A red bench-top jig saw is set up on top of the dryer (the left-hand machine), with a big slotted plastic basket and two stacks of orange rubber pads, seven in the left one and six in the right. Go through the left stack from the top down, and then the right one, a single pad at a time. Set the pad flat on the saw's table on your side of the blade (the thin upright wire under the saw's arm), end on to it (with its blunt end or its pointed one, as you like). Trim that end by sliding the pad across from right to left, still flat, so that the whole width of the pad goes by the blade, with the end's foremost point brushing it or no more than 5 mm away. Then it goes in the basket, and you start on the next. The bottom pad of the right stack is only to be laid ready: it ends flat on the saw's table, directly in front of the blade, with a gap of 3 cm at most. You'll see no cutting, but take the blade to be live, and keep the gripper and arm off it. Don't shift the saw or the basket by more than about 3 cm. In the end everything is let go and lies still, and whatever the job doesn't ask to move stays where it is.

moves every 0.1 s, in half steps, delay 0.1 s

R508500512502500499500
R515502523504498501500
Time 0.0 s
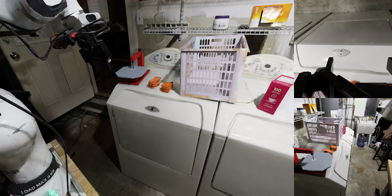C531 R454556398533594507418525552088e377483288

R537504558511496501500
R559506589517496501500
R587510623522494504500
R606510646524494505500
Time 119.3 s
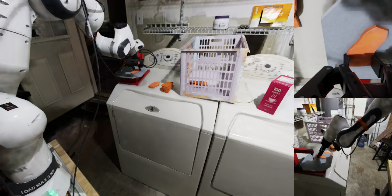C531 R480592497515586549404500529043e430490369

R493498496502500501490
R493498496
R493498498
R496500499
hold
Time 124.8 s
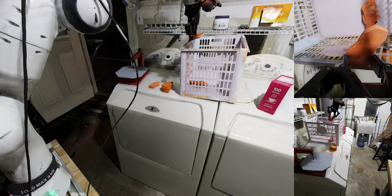C531 R562537459522591535451541423042e457500360

R560666541489454482490
R548672536488458487490
R534670526488462493490
R526662518487466498490
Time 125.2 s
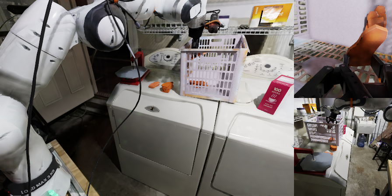C531 R569562463520592533470538412042e464511364

R519640507490472503490
R514622498491476507490
R512590490496482509490
R508566485496486509490
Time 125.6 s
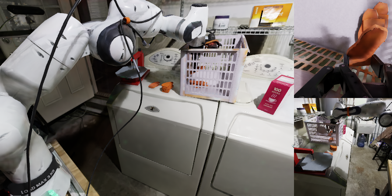C531 R570583462514595529479531407042e468521366

R506538492498490507490
R504518499499492504490
R500508506501492504490
R499508511501492502490
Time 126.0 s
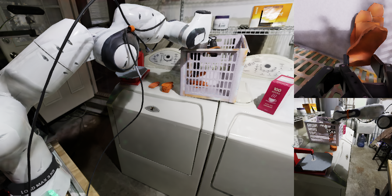C531 R571589459510595528480530407042e470525366

R500508508501494502490
R500510508501494502490
R504508507
R505504509
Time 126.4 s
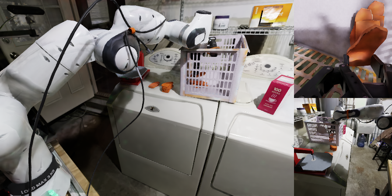C531 R570589460509596528481529406042e470526366

R505502509
R502500508
R500500506
R499498502
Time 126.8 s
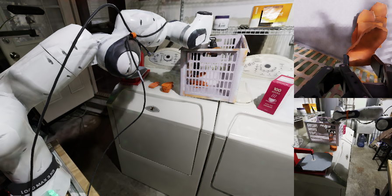C531 R571590460508595529483530406042e471529367

R496498501
R496498501
R496498501
R496498501
R496498501
R496498501
R496498501
R496498501
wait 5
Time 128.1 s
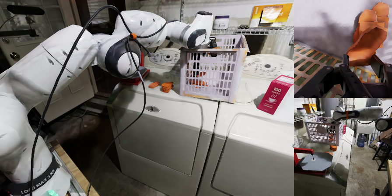C531 R571590461508595529483530406042e471529367

hold
R501498496
R501498496
R501498496500500500520
R501498496500500500520
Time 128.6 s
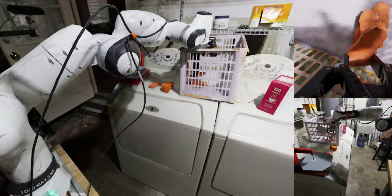C531 R571590461508595529483530406042e471529367

R501500496500500500520
R503500497500500500514
R502500499500500500506
hold
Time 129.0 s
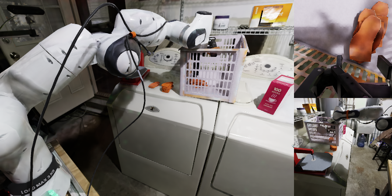C531 R570590461508595529483530406062e471528367

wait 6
R505476509502504493500
R506452521503506489500
R507414525506510486500
R504382522508516483500
R503352510508522485500
